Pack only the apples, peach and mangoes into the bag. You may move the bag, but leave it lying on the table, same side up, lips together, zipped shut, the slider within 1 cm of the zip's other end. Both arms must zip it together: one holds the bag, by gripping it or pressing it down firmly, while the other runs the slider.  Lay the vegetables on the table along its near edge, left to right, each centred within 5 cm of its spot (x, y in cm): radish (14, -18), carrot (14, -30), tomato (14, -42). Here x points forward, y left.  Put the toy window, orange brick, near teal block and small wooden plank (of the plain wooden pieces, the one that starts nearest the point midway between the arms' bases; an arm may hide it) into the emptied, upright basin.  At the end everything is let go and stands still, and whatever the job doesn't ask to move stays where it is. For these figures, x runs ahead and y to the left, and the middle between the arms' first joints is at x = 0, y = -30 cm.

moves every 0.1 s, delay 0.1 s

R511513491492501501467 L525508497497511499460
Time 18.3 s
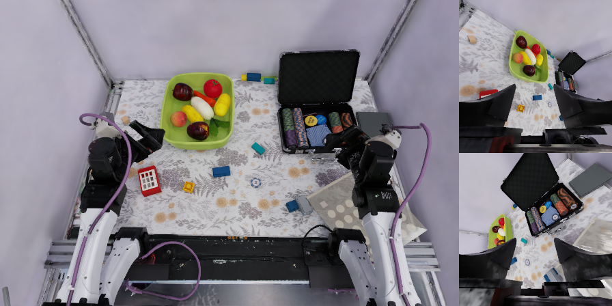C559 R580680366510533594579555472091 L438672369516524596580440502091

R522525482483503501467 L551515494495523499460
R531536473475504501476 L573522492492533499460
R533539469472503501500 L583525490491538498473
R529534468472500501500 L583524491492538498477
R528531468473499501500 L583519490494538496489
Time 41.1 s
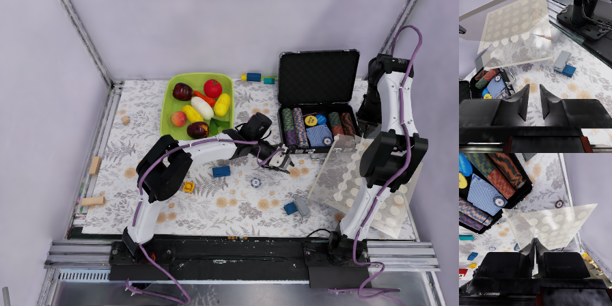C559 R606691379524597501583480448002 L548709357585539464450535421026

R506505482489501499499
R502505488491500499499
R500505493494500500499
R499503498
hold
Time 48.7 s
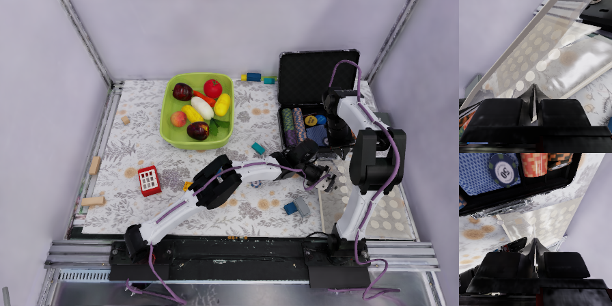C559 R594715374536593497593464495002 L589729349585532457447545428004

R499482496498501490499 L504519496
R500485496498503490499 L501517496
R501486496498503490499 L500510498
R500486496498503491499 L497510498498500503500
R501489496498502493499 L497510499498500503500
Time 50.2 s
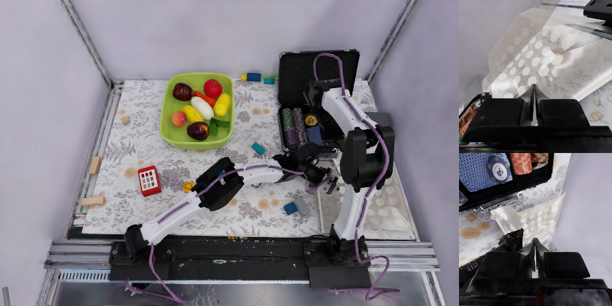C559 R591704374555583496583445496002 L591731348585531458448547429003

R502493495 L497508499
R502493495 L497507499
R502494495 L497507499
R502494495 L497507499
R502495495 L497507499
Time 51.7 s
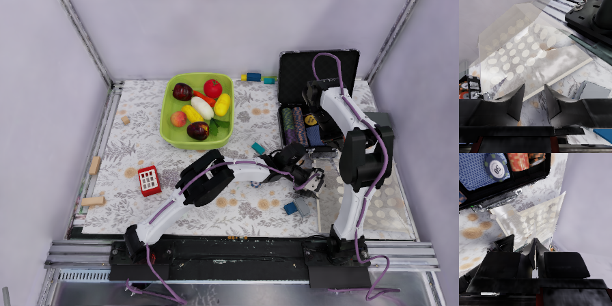C559 R590703374556583495582444493002 L572731346584538461450527418049

R503504499498497500499 L438420518491476507500
R503504499498497500499 L443408514491474507500
R503504499498497500499 L445405523493471505500
R503504499498497500499 L443410531495468505500
R503504499498497500499 L440428547497464505500
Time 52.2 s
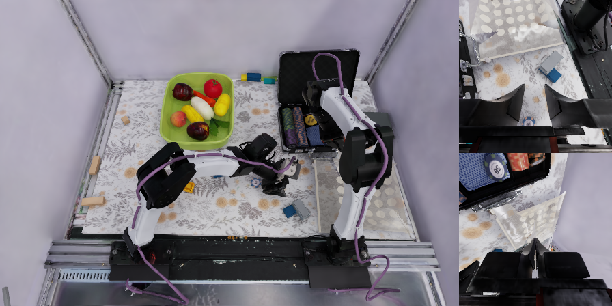C559 R590703374556583495582444493002 L542720346581554476474496404049

R503504499498497500499 L438445558499462505500
R503504499498497500499 L440455565501461504500
R503504499 L442459567504462503500
R502503499 L444456569507462502500
R502502499 L445452571509463502500
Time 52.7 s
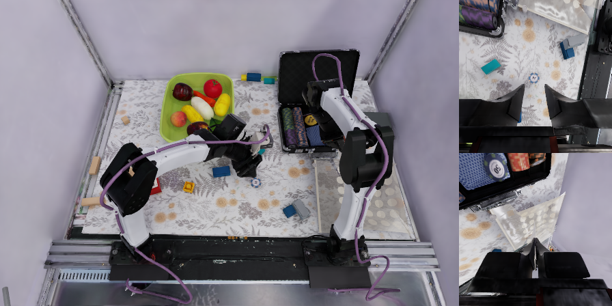C559 R590703374556582496582443494002 L515713363572570505522484404049

L445451572510463502500
L445449574511463502500
R499501499 L447444578513463501500
R498501498 L447443581515463501500
R498501498 L446450581514463502500
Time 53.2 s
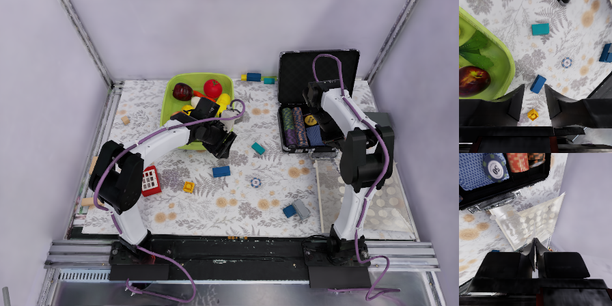C559 R591703374557582496582443496002 L489712381550582528565486425049

R498501498 L444461580512463504500
R498501498 L446483575510464505500
R498501498 L448498571510465506500
R498501498 L466492555512476503500
R498501498 L485477544515486500500
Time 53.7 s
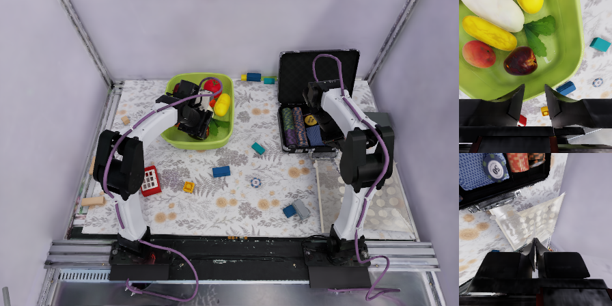C559 R591703374557582496582443496002 L466717399522589539591495460049

R498501499 L500460538519494497500
R498501499 L507451537521497495500
R498501499 L509452536521499494500
R498501499 L509453534520499494500
R498501499 L509456532519500494500
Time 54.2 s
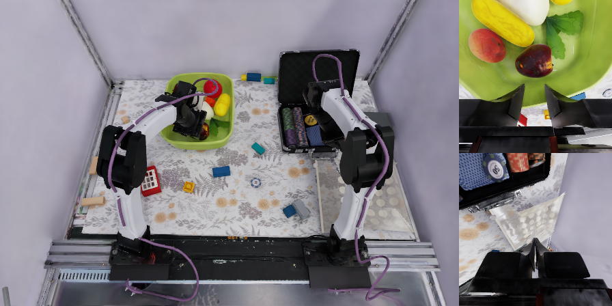C559 R591703374557582496582443496002 L461719402515591540595498469049

R498500499 L508461527517500495500
R498501499 L506470520514500496500
R498501499 L504481514509500497500
R499500499 L502494508505501499500
R499500499 L501503503
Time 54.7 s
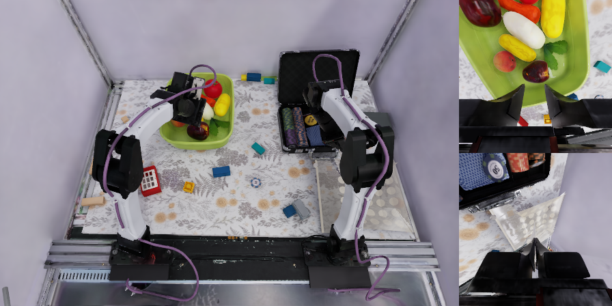C559 R591703374557582496582443496002 L463708409518582554595499469049

L500506500
L499507498
L499508497
L499508497
L499508497
L499508497
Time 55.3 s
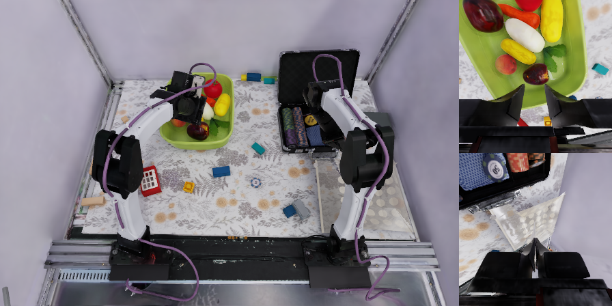C559 R591703374557582496582443496002 L463707410519581555595499469049

L499508497
L499507497
L499507497
L499507497
L499506498
L500505498
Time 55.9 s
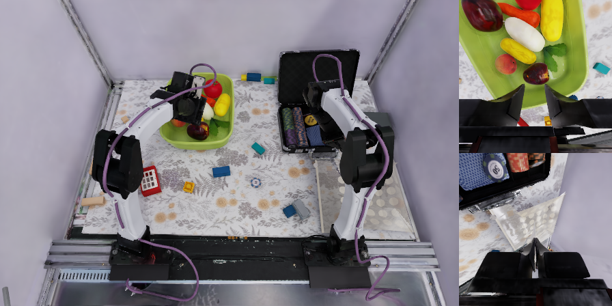C559 R591703374557582496582443496002 L463708410519582555595500468049

L500504499
L500503499
L500502499
hold
hold
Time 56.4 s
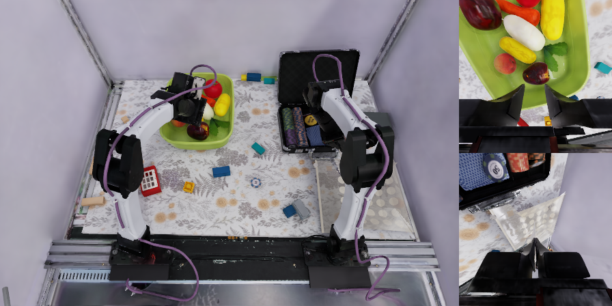C559 R591703374557582496582443496002 L463709410518582554595500468049

hold
L502515501502495499540
L505528503505490498540
L506535505506487498530
L509528511508489497500
L510516519510491496500
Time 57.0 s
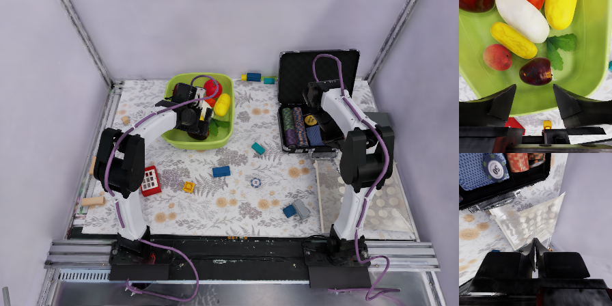C559 R591703374557582496582443495002 L463720407514584553596501473089

L507509521510493496500
L505503518508494496500
L505502515506496497500
L505503513505497497500
L504504511504497498500
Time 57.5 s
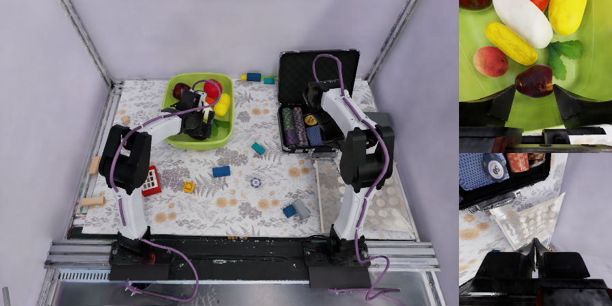C559 R591704374557582496582443495002 L464726410513580558597501478089

L503505510504497498500
L503505509503497498500
L503504509503497498500
L503504509503497498500
L503501508504498498500
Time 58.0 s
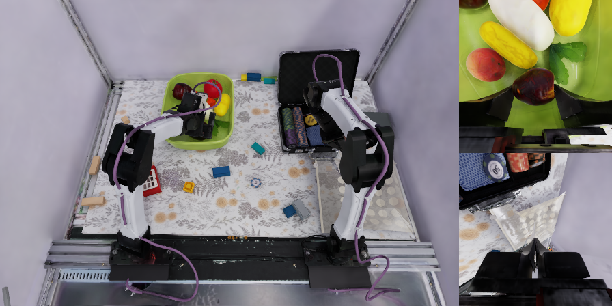C559 R591704374557582496582443495002 L464729411513580558598501478089

L502498508504498498500
L502496507504498498500
L502494507503498498500
L502495506503498499500
L501495506503498499500
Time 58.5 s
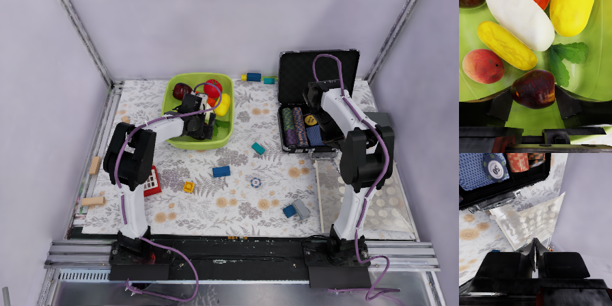C559 R591704374557582496582443495002 L465730412513580559598500478089

L501495506503498499500
L501496505502498499500
L501497503
L501498502
L501498501
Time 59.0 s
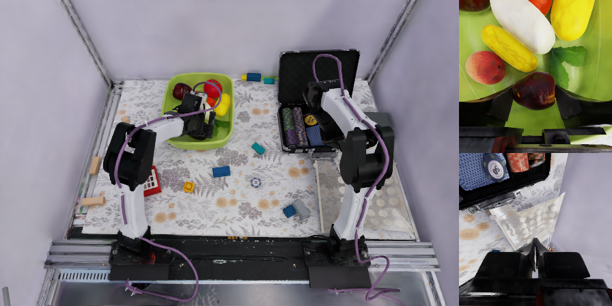C559 R591704374557582496582443495002 L465730413512579561598500480089

L501498501
L501498501
L501498501
L501498501
L501498501
L501498501
L501498501
L501498501
L501498501
L501498501
L501498501
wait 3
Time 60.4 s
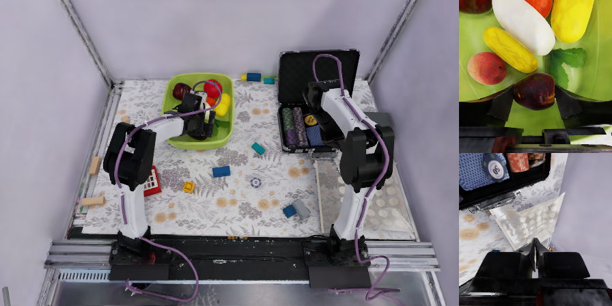C559 R591704374557582496582443495002 L465729414512578561598500480089

hold
L500501499500500500481
L500501499500500500481
L500501499500500500485
L500501499500500500487
L500501499500500500488
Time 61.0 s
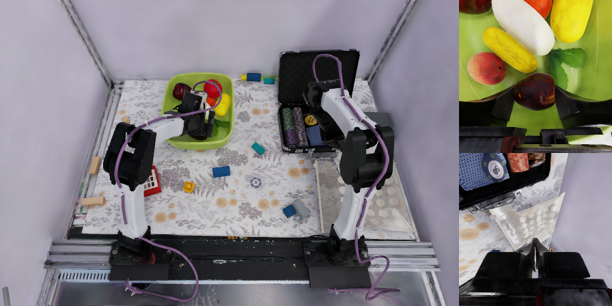C559 R591704374557582496582443495002 L465729413512578561598500480083

L500501499500500500488
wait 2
L499481494
L499462488
L508440480
L517418475
L531407472503501498490
L538409466503503498490
L545436456500510498490
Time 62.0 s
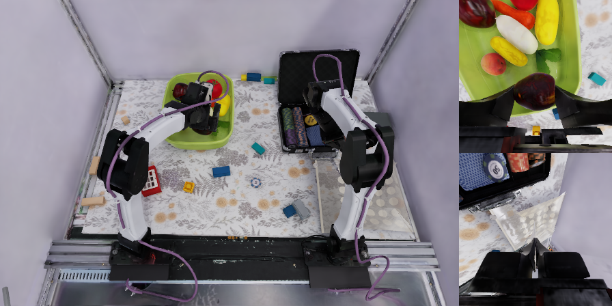C559 R591704374557582496582443495002 L473709408515577562597500477083

L550460449498516499490
L553483441498523499490
L556492438499529498490
L556493434501533495490
L554494431503536494490
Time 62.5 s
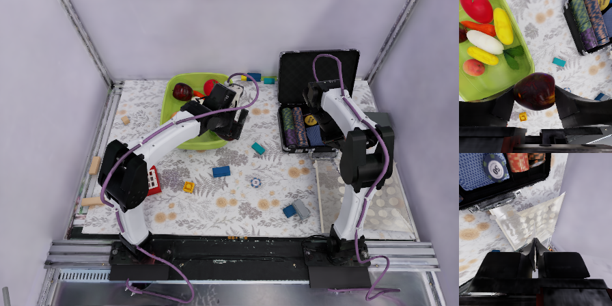C559 R591704374557582496582443495002 L496699391530577556589499454083

L555494432504537492490
L558493434505537491490
L563492439505537489490
L567493443505536489490
L572493449505535489490
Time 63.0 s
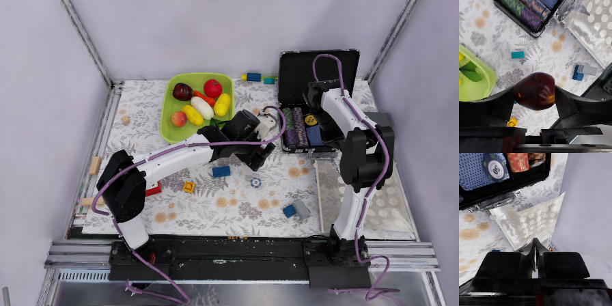C559 R591704374557582496582443495002 L519700366556573539561496421083

L577498454504534490490
L582502459504533490490
L585501462504533489490
L580503467504531488490
L576505471504529488490
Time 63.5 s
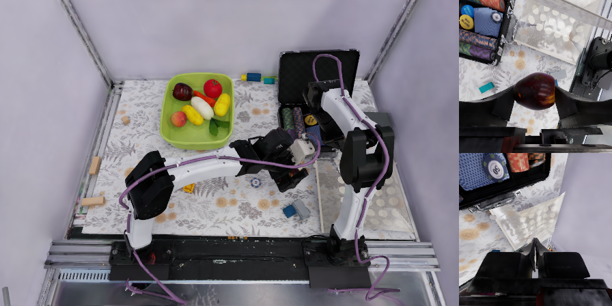C559 R591704374557582496582443495002 L548704350572567516526495404083

L568514477503525489490
L561521482503522490490
L556526485503520490490
L554528487503519490490
L548524489502515490490
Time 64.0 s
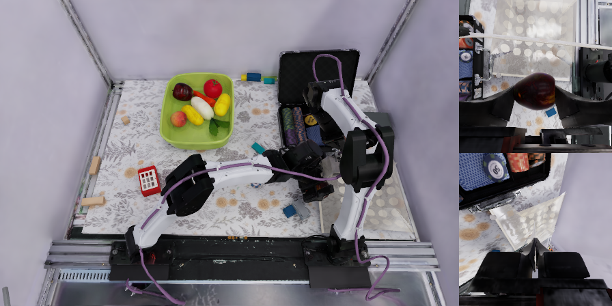C559 R591704374557582496582443495002 L572716344579562499501496400083

L543519490502512491490
L536514490501509493490
L534511491501507493490
L525503493501505494490
L514500494500505496490
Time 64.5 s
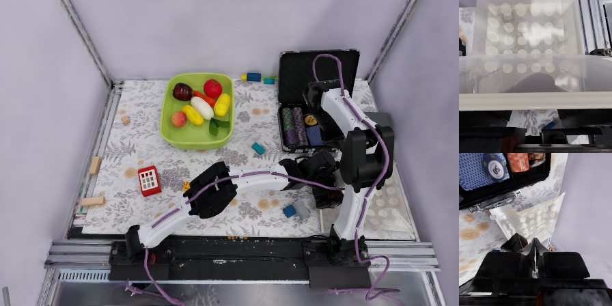C559 R591704374557582496582443495002 L586727342581558493492498400083

L507495497500504497490
L505495498500504497490
L504496497500504498490
L503496497500504498490
L503496497500503498490
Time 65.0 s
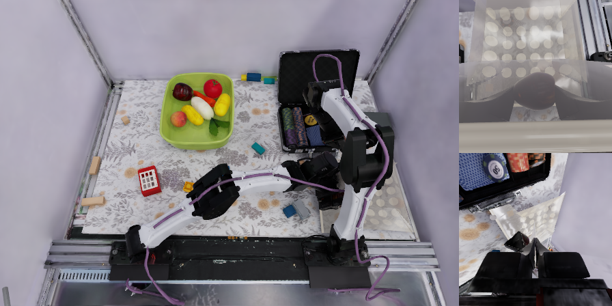C559 R591704374557582496582443495002 L588728342582557492491499400083

L503495497500503498490
L503495498500503498490
L503495498500502498490
L502495498
L502495499
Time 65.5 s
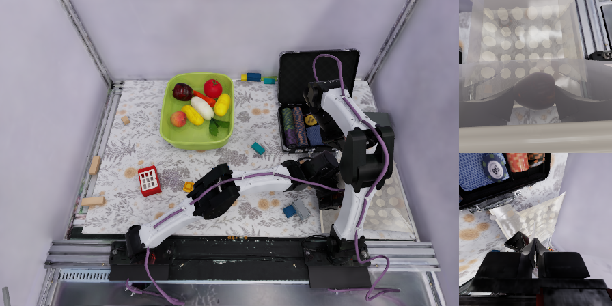C559 R591703374557582496582443495002 L588728341582557490489498401083

L502496499
L502496499
L502496499
L502496499
L502496499
L502496499
L502496499
L502496499
L502496499
L502496500501501498514
L502497500501501498508
R498501499 L501497500501500499507
R498501499 L501497501
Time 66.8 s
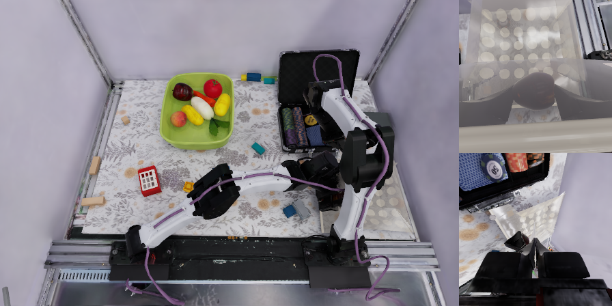C559 R591703374557582496582442495002 L588728341582556489488498401089

R498501499 L501497502
L501497502
L494491503
L487485504
L480479505
L473472505
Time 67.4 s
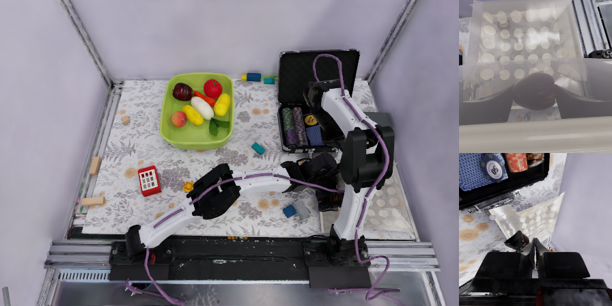C559 R591703374557582496582442495002 L588728341583554489487500401089

L469469507498498502500
L468471510497497503500
L474480511497497503500
L479494510496497506500
L481510511495496508500
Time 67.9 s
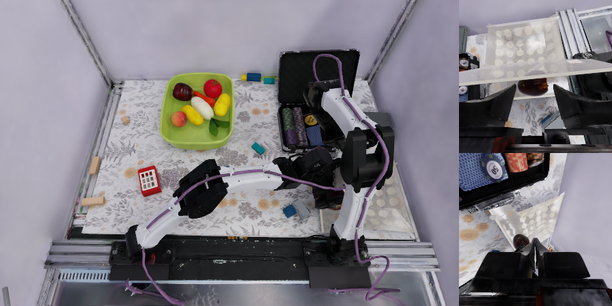C559 R591703374557582496582443495002 L584714339587549489484505401089

L480521510494496511500
L480522509494496511500
L480521509494495511500
L481521508494495511500
L484517505495496510500
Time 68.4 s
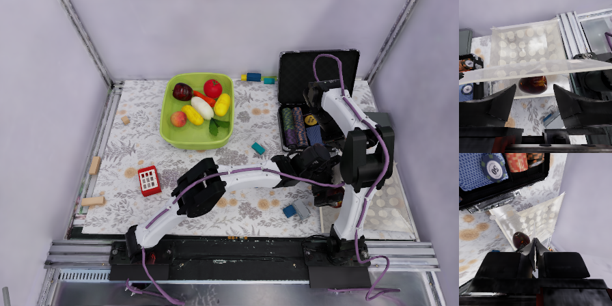C559 R591703374557582496582443495002 L582714341586549489485504401089

L488511500496498508500
L492508496497499506500
L496504496498499504500
L499500497
L501498499
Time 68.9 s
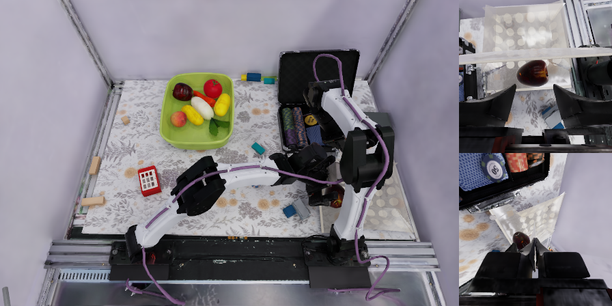C559 R591703374557582496582443495002 L578718342582556489487498401089

L502496502
L503495503
L503495503
L503495502
L503495501
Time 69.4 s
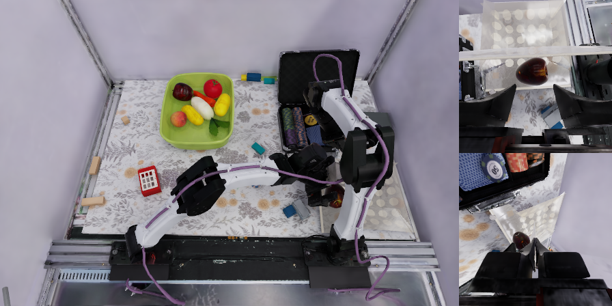C559 R591703374557582496582443495002 L578719342582557489488498401089

L503495501
L503495501
L503495501
L503495501
L502495501
L501497501
L501498500
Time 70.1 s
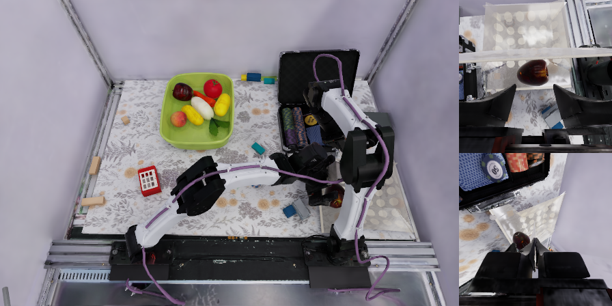C559 R591703374557582496582443495002 L578718342582556489489498401089

L501498500
L500503502502507497460
L499507505503513495460
L498512505503519494460
L496518506503522494488
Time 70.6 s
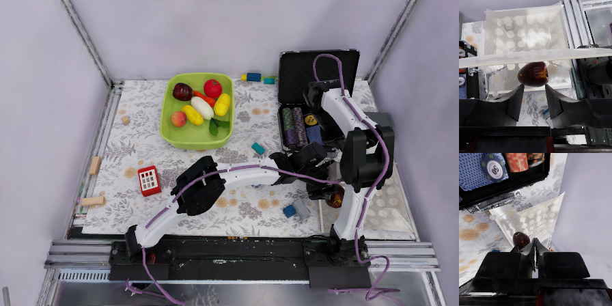C559 R591703374557582496582443495002 L579717342583554487484501401050

L495525506503524495492
L495533503503526496500
L495543498502527497500
L492551495501528499500
L497552488498525498500
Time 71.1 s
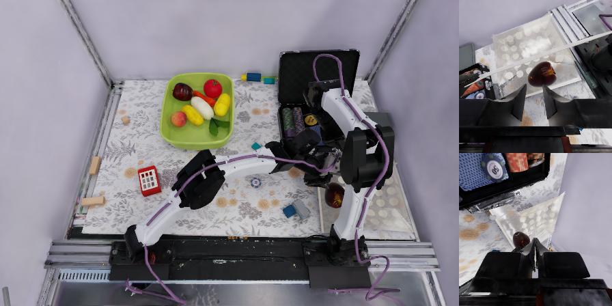C559 R591703374557582496582443495002 L580714348585545472463513408040

L503548483495523496500
L513543474491518494500
L521537469489514491500
L516532474490509494500
L518527471488507493500
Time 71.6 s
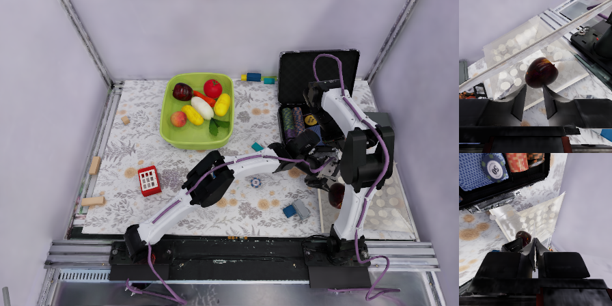C559 R591703374557582496582443495002 L584721347583535457449518416040

L519523470488507493500
L519522472488506493500
L512528477489506497500
L509530479490505499500
L508531480490505500500
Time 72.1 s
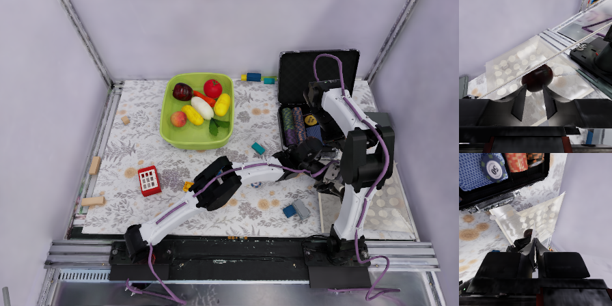C559 R591703374557582496582443495002 L592719342585520452448520417040

L509531479491504501500
R497501499 L509532479491503501500
R496501500 L508533478491503503500
R495501500 L509534477491502504500
R495501500 L510535476491502504500
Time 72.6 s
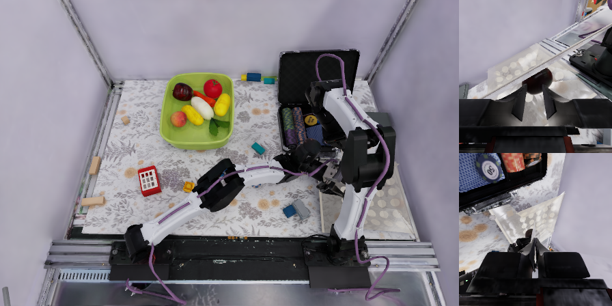C559 R593703374557582495581442493002 L595718341585510448447522418038

R494501500 L509536477491501506500
R493501500 L507537477492501507500
R492501500 L506538478492500509500
R492502500 L505538478492500511500
R492501500 L504538478493500511500
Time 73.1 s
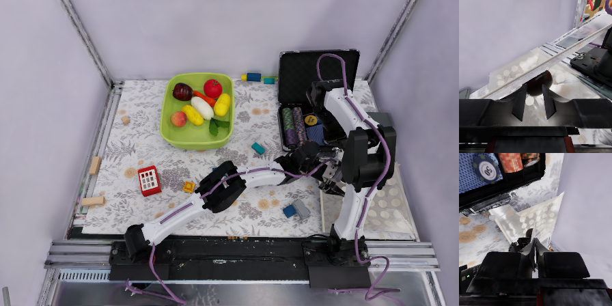C559 R593703374558581495581442493002 L596717341584504446447524419038

R491502500499498502499 L504539478493500511500
R491502500499498502499 L504539478493500511500
R491502500499498502499 L504539479493500511500
R491502500499498502499 L504539478493500511500
R491502500499498502499 L499534486493500511500
R491502500499498502499 L493529493493500511500
R491502500499498502499 L488525500493500511500
R491502500499498502499 L483521507493500511500
R492502500499498502499 L478521512494500510500
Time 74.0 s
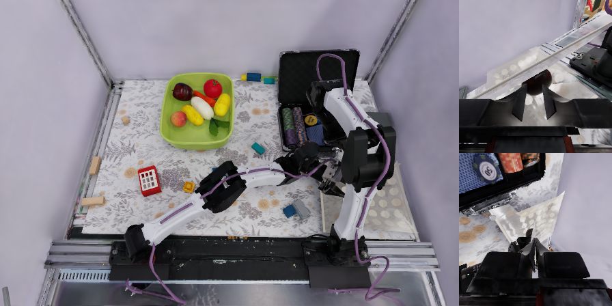C559 R593703374558581495581442493002 L596719340584505446447521418038

R494502499 L477516515496500507500
R495502499 L476518517496501506500
R496502499 L476521515497501504500
R496501499 L482527506497502504500
R497501499 L486531498497503504500
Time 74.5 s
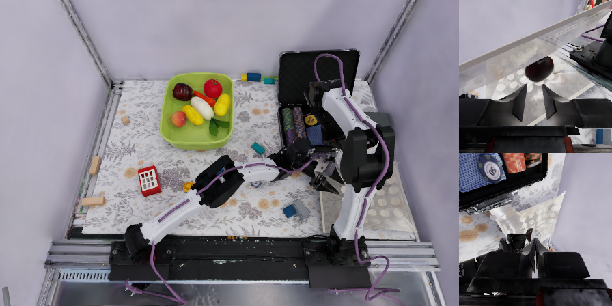C559 R592703374558581496581442494002 L590723347585507448448516416039

R497501499 L491523494498503503500
R497501499 L492523494498503504500
R497501499 L500525487497503505500
R497501499 L507526482497502506500
R498501499 L513526477496502506500
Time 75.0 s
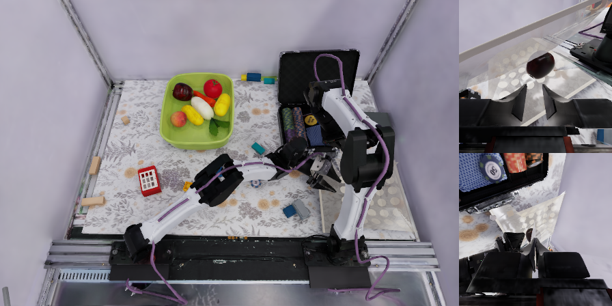C559 R592703374558582496581442495002 L589722348585506448448519417039

R498501499 L516529475496502507500
R498501499 L514540476495502510500
R498501499 L507551483493500513500
R498501499 L504555489493499514500
R498501499 L503550491494498512500
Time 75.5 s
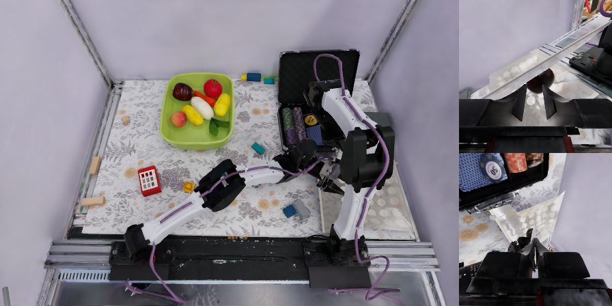C559 R592703374557582496582442495002 L595717342584503445446523419039

R498501498 L505545490494499511500
R498501499 L506544488494499511500
R498501499 L507544486494499512500
R497501499 L508544484494498513500
R496501499 L507544484493498513500
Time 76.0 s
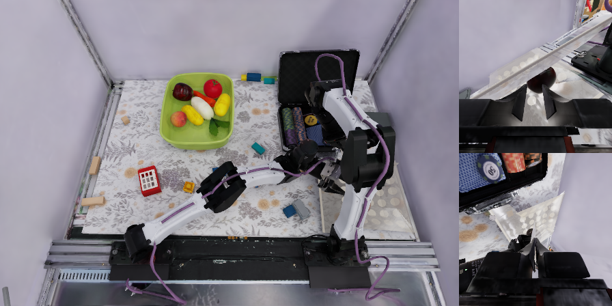C559 R592703374558582495581442494002 L596718343584502445446525419038

R495501499 L505544483493498513500
R494501499 L505543483493498513500
R493501499 L504543483493498514500
R493501499 L504543483493498513500
R493501499 L504543483493498513500
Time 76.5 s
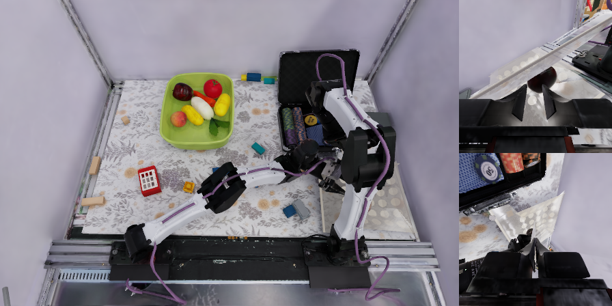C559 R593703374558581495581442493002 L597718343584502445446525419038

R493501499 L504543483493498513500
R493501499 L504543483493498513500
R493501499 L504543483493498513500
R493501499 L497541486493498513500
R493501499 L490539490493498513500
R493501499 L485538492493498513500
R494501499 L482527494494499511500
R496501499 L485507500497499505500
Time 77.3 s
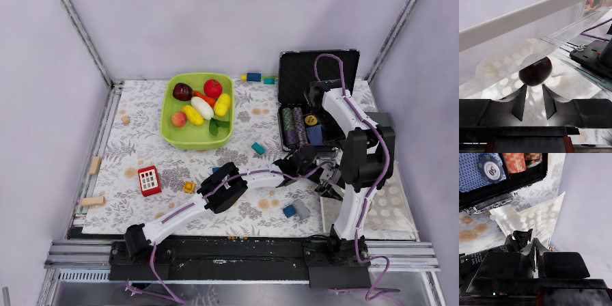C559 R592703374558581496581442494002 L594727341584507446445516418039

R497501499 L490495502
R497501498 L491494503
R497501498 L490500503
R497501498 L487509504498500504500
R497501498 L485512505497500505500
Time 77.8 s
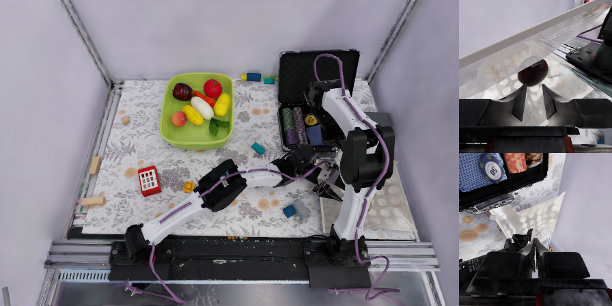C559 R592703374558582496581442495002 L592724340584506446446518418039

R498501498 L485511505497500505500
R498501498 L487509503498501504500
R498501498 L490507500498501504500
R498501498 L492507498498502503500
R498501498 L492509496498502504500
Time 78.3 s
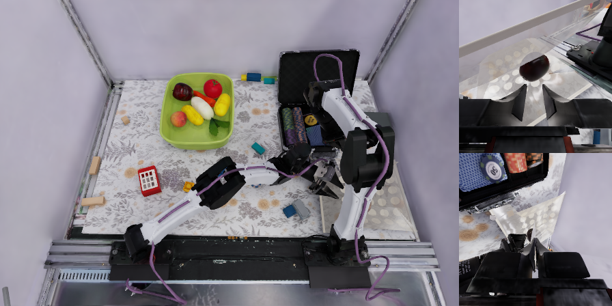C559 R592703374558582496582442495002 L590724343585507447447516417039

R498501498 L492511496498502504500
R498501498 L492512496498502504500
R498501498 L493510497498502504500
R498501498 L496507498498501503500
R498501498 L498503500
